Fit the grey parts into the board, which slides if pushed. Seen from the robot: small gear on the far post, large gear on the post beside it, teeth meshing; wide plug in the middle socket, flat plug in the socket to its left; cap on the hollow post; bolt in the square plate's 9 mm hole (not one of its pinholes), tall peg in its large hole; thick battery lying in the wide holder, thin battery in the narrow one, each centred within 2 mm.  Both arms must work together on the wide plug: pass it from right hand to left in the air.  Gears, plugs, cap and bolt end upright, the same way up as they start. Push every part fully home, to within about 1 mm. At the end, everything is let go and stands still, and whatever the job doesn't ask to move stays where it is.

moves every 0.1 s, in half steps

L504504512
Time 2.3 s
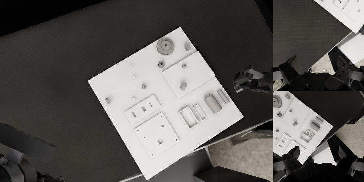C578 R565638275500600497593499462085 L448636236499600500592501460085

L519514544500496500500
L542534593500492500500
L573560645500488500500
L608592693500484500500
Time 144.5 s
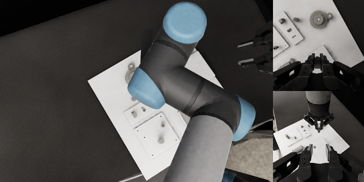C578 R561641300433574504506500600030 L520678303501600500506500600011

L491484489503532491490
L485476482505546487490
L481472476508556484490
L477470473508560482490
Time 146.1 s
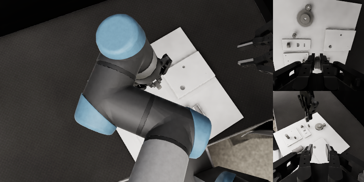C578 R561641300433574504506500600030 L511667291527596498580479556011

L494494492501510496490
L496496494
L497496497
L499496497
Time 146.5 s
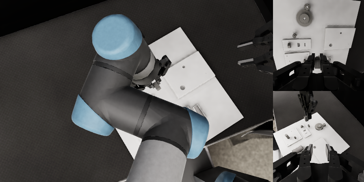C578 R561641301433574504506500600030 L510667290528596497582477553011

hold
hold
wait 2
L497524497
L485578489
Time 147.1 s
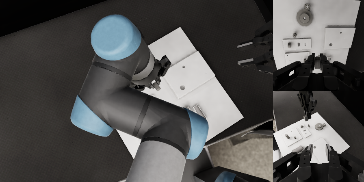C578 R561641300433574504506500600030 L510666290529596497582477553011

L469644473
L453698450
L444718435
L449690434
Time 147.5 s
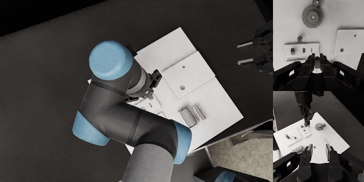C578 R561641300433574504506501600030 L505686285529596497582477553011

L461636447
L476584464
L486546480
L492524491
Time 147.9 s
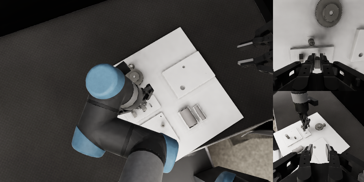C578 R561641300433574504506501600030 L502699280529596497582477553011

L497514497
L498508499
hold
hold
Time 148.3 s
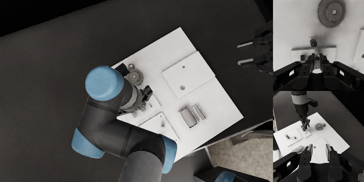C578 R561641300433574504506501600030 L501701280528596497582477553011

hold
L502496501
L502496501
L502496501
L501496503
L501496503
L501496503
L502496501
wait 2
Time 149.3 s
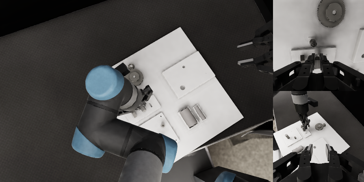C578 R561641300433574504506501600030 L501700280528596497582477553011

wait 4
L500506500
L500510500
L500512500
L500514500
L499516497
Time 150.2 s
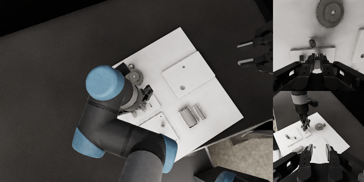C578 R561641300433574504506501600030 L502700280529596498582477553011

L499514497
L499512497
L499510497
L499510497
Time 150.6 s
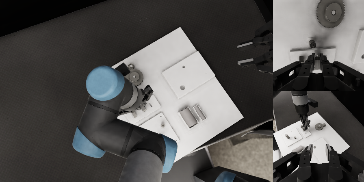C578 R561641300433574504506500600030 L502701280529596498582477553011

L497508497
L497506497497500501490
L495504496
L494502498497500503490
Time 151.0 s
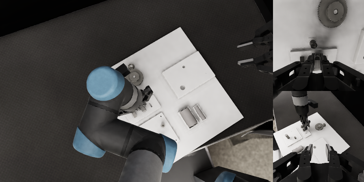C578 R561641300433574504506500600030 L501702280528596497582477553011

L496502501496502507490
L495500503494502511490
L496502505492502512490
L496502507491502514490
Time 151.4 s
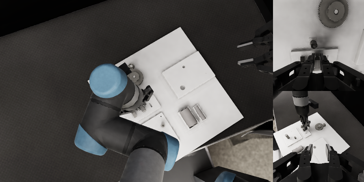C578 R561641300433574504506500600030 L501702280526597495583481553011

L498502506496502518490
L499502504499502521490
L499502502502502520490
L500500500505502523490
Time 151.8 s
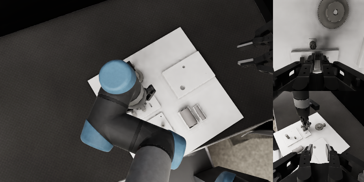C578 R561641300433574504506500600030 L502703280520598493584487553011

L500498500507502523490
L500498500506500521490
L501498498507500522490
L503498499507500523490
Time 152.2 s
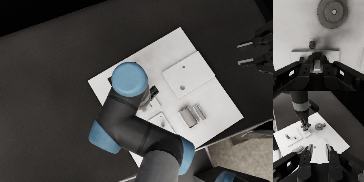C578 R561641300433574504506500600030 L502703280510599496585494552011

L503496499507500522490
L501496498505500516490
L500494500503500510490
L500494500503500505490
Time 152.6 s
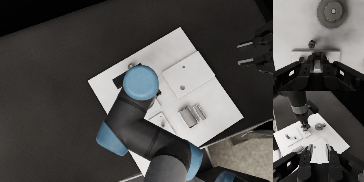C578 R561641300433574504506500600030 L502704280502600498586499552011

L500494500
L498494499
L498494499
L498494499
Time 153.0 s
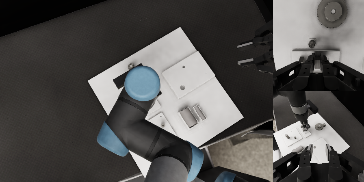C578 R561641300433574504506500600030 L502703280502600498586500552011

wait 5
L500504500
L500508500
L500510500
L500510500
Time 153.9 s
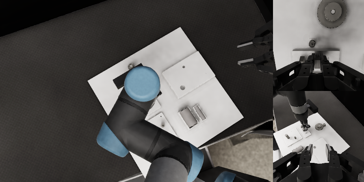C578 R561641300433574504506500600030 L502703280502600499586499552011

L500508500500500500514
L500506500500500500512
L500506500499500502512
L500504500499500502512
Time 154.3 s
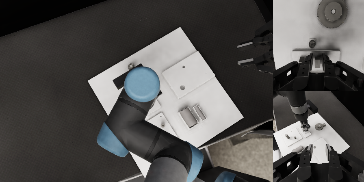C578 R561641300433574504506500600030 L502703280502600499586499552022

L500488500
L500470500
L494436500
L488404498
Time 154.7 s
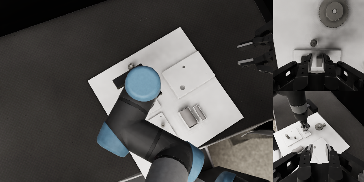C578 R561641300433574504506500600030 L502702279501600498586501552023

L482380498
L476366496
L470360494
L468356493
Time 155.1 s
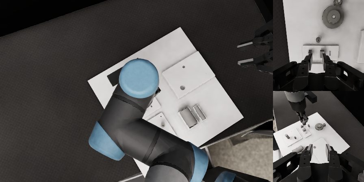C578 R561641300433574504506500600030 L499688279500600497586501552023

L474388495
L482418498
L489448501
L495468503
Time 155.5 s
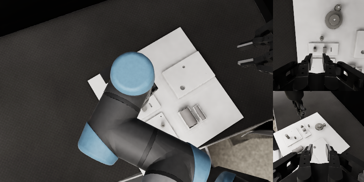C578 R561641300433574504506500600030 L496678278500600497586501552023

L499480504
L501484504
L501488503
L501492503
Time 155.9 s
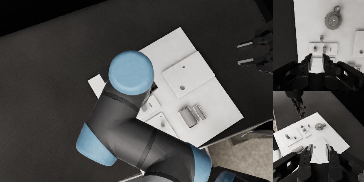C578 R561641300433574504506500600030 L496676278501600498586500552023

L502496501
hold
hold
hold
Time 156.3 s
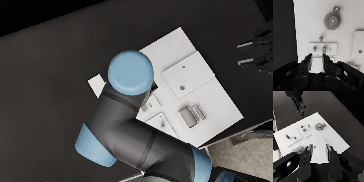C578 R561641300433574504506500600030 L496675278501600499586500552023

hold
hold
hold
hold
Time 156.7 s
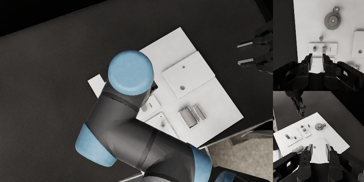C578 R561641300433574504506500600030 L496675278501600499586500552023

hold
hold
hold
hold
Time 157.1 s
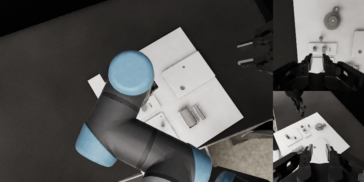C578 R561641300433574504506500600030 L496675278501600499586500552023

hold
hold
hold
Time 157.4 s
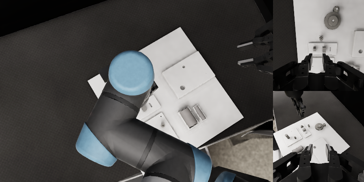C578 R561641300433574504506500600030 L496675278501600499586500552023

hold
hold
hold
hold
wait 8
done
